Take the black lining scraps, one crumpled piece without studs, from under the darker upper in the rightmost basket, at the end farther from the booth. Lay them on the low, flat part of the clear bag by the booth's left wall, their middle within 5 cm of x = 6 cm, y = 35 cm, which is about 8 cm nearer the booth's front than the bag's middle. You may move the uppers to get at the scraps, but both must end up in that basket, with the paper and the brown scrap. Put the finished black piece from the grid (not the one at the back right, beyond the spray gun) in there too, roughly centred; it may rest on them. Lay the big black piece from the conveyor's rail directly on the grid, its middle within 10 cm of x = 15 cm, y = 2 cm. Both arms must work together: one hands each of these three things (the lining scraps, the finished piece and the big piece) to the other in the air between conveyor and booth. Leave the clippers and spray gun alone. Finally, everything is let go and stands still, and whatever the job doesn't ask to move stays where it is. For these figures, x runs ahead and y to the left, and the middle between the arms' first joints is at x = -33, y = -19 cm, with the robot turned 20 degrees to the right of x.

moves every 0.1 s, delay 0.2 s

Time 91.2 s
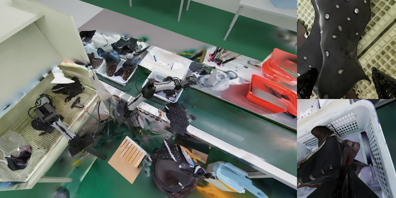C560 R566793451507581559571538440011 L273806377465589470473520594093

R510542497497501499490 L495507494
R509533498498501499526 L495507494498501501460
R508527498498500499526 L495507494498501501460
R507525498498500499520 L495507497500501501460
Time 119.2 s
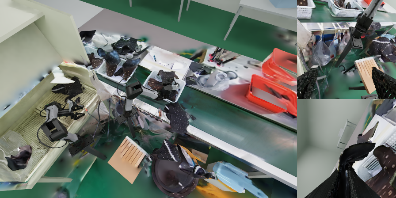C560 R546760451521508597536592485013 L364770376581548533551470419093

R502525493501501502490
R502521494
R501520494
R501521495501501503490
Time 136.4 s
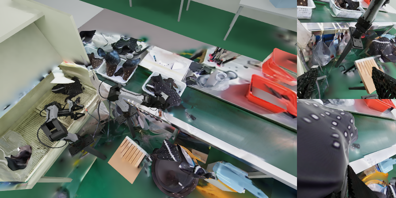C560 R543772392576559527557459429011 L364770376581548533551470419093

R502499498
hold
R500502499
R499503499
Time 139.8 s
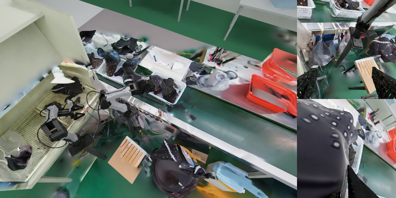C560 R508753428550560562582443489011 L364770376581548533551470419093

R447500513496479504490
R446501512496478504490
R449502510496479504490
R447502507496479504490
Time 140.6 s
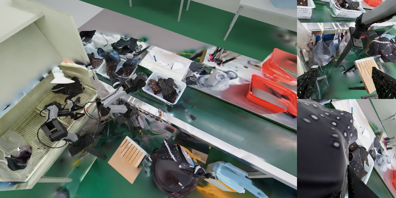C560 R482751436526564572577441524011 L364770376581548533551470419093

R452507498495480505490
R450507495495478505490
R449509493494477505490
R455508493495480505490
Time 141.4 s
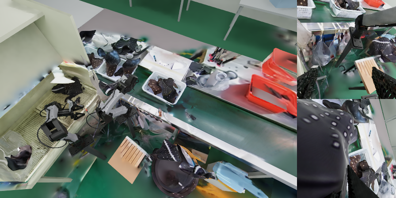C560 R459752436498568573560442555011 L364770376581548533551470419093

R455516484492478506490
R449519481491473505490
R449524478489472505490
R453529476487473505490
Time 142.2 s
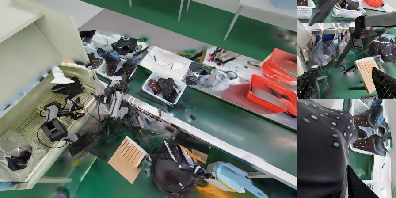C560 R435759431465573558525447581011 L364769376581548534551470420074

R465528478488477504490 L518466480502501520500
R471524483490482504490 L514473482499499517500
R471522485491482504490 L514477480496497516500
R469522485491481504490 L514479478496496517500
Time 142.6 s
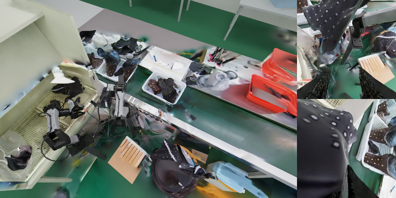C560 R424765426452576543505453588011 L370757371573558537553487416051

R469521484490482505490 L513478479497496517500
R468521483490483505490 L512475479499495518500
R468519482490484506490 L510476481499493518500
R469518481490485506490 L509477483499492518500
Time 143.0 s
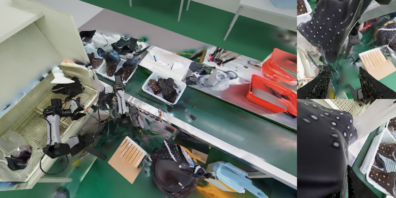C560 R416770423444577531488456589011 L377749364564567537553497415051

R477514484490490505490 L501484491499490514500
R480512485490491505490 L499488498500488512500
R482511484490492505490 L499491504501487512500
R482511482490492505490 L503488504503490511500
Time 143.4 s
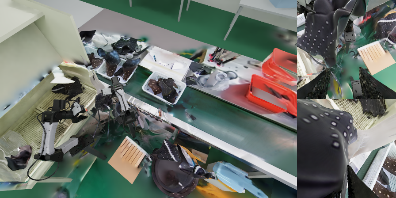C560 R409773421439576522477456587011 L383743356555575536552503415051

R484511482490493504490 L501486509506489510500
R487510483490494504490 L498486513507488508500
R489510485490495503490 L499487514507489507500
R490511485489495503490 L499487516506490506500
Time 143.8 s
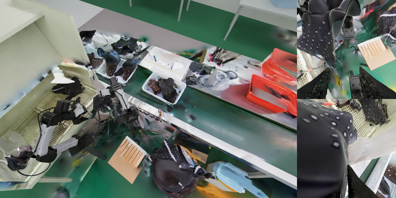C560 R405774419435574517472456585011 L386741352549580535551507414051

R490510485490495502490 L500488515506491505500
R490510484490495502490 L501488514506492505500
R491510484490495502490 L501489513506492505500
R494510486490496502490 L500489513506493503500
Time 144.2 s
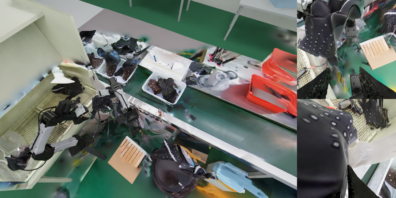C560 R402774418433573514469456585011 L387739352544582538553510416051

R497510487490497501490 L498491514506493502500
R498509488490498501490 L497492514506493501500
R498509488491498500490 L498492513506495501500
R498510488491498500490 L499492513506496501500
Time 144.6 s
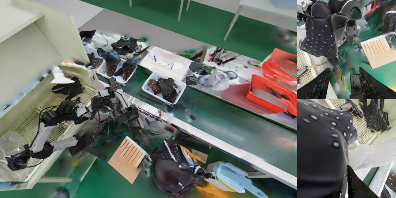C560 R401774417432572512469456584011 L388739352542582538554511417051

R499508489492499500490 L499492512506496501500
R499505491494499500490 L500492511505497500500
R500502494496499500490 L501493509504498500500
R501502496 L502495507504499499500
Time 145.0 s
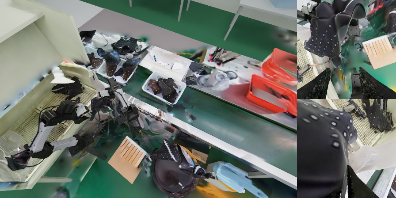C560 R400776416431572507468461586011 L387738354539582541556514419051

R502502497 L502496506503499499500
R502502497 L502497503
R502502498 L502498501
R502501499 L502499500
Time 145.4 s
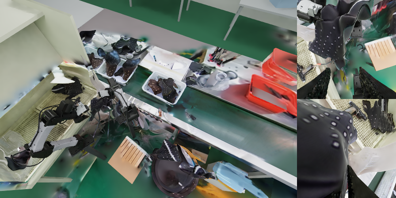C560 R400776415431572505467462587011 L387737355538581544558516420051

hold
hold
hold
hold
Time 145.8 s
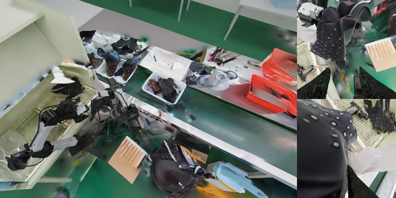C560 R401777414432573505467464587011 L387737356539581544558516420051

hold
L505507503501499499500
L510514507502498497500
L513523512501498498500
L511523515501497498500
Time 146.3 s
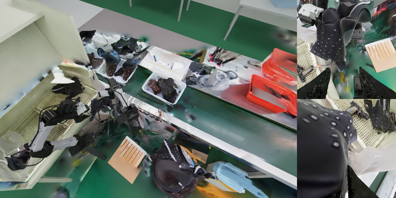C560 R401777414432573504467464587011 L389738356540580544557516420051

L509514513502498498500
L508511511502499498500
L506510510
L505513508
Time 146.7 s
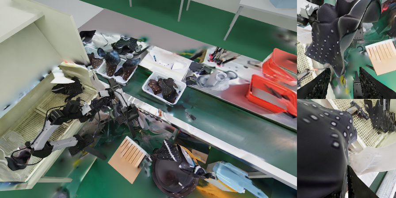C560 R401777414432573504467464587011 L392744360540580545559515421051

L504511506
L503509505
L503509505
L502511505
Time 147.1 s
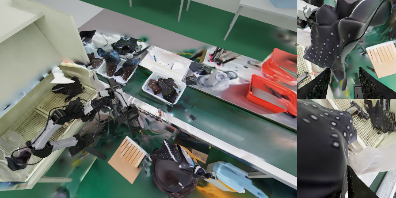C560 R401777414432573504467464587011 L394747362540579545559516421051

L502511504
L501510504
L501510504
L501509503
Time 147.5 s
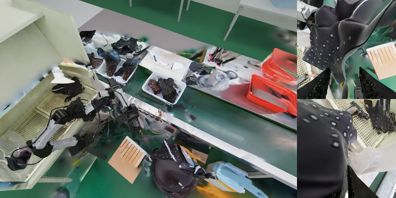C560 R401777414432573504467463587011 L395748363541579546559516421051

L500508502
L499506501
L499507501
L498507501499499502460
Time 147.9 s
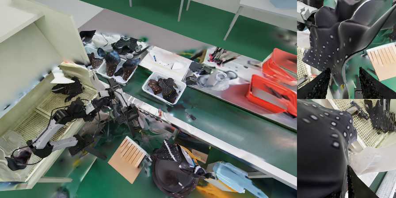C560 R401777414432573504467463587011 L396749364541578546559516421051

L498507500499499502460
L498506500499499501469
L498504501500499501486
L498503501500499501488
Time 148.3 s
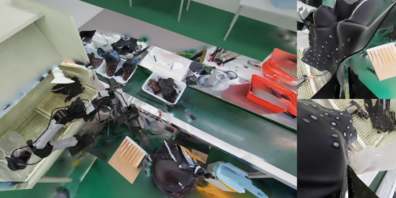C560 R401777415432573505467463587011 L396750363541579546559516421012

R499499499 L498503501500499501490
R499498499 L498502501500499501490
R498499498 L498502500500499501491
R498498498 L498502500
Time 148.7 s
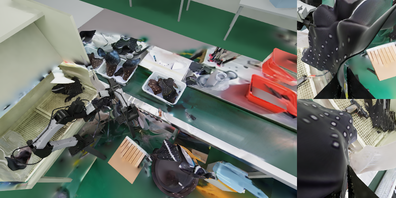C560 R401777415433574506467463587011 L396750363541579546559516421010

R498499499 L498501501
R499499499 L498501501
R499499499 L498501500
R499498499
R498499498 L498501500
R498499498 L498501500
R499499499 L498501500
R499499499 L498501500
hold
R499499499
R499499498
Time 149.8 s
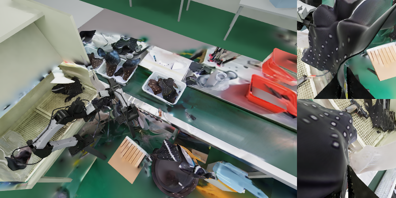C560 R401777415432574506467463587011 L396750364541579546559516421009

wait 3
R499500499499500501534
R499500499499500501534
R500501500500500500525
R504504504503501496500 L505495500500502498491
R505505506504502495500 L508493500501504496491
R505506506504502495500 L508493500501504496491
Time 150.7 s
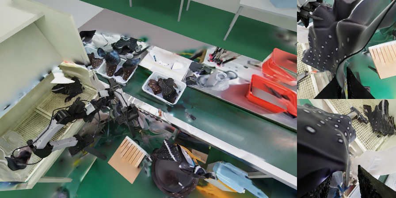C560 R399776413429570501467465588044 L394752364536581546561517423009

R505505506503502495500 L507492499501504496491
R511498505503501496500 L507492499501503496491
R516489503502501498500 L506492500502503497491
R523478501 L505492501502503497491
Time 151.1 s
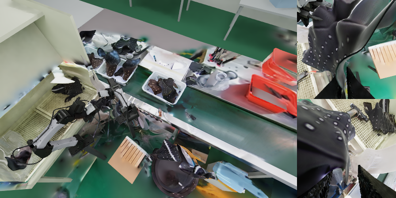C560 R400776414431572503467465588044 L394753363537581545561516422009

R526473498 L504493501502502498491
R527471491500495500500 L493495503503499500491
R526473486498493501500 L483498506504495503491
R516484483496492501500 L468500507504491507492
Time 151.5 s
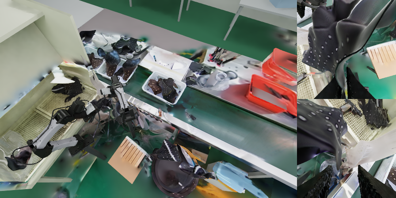C560 R409768418433573512472460587044 L395751363539580545560515421009

R506492482495492502500 L457502506504488509492
R498497482496492502500 L463504502503491509492
R498497487497495503500 L459508498502490512492
R497496491498496503500 L455512496500489514492
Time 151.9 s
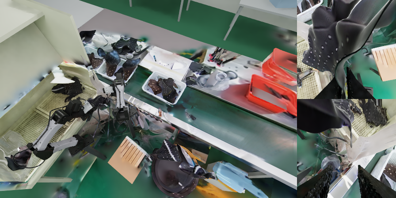C560 R413765417434575510470462587044 L388750367533579551566519427009

R497496492498497503500 L451515496499487515492
R497496494498498502500 L446518495498485517492
R499497497 L446522493497485518492
L449523492496486517492
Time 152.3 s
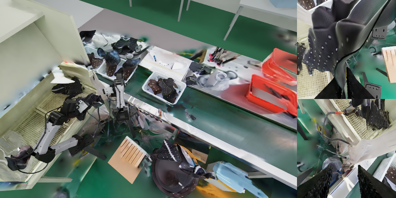C560 R413765414433574506467462587044 L375749368520578559573528438009

L448524491495486517492
L448523491495486517492
L452523490495487516492
L453524490494487516492
